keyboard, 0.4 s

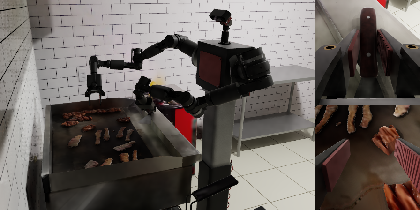R -397 633 1757, 13 64 -76, -98 0 -17, 58. L -44 690 1776, 16 59 79, 98 1 -21, 23. Camera 756, 0 34 94, 100 0 0

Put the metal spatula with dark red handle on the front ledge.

R> z2 L> d32 r21 s66 k1 q6 x11
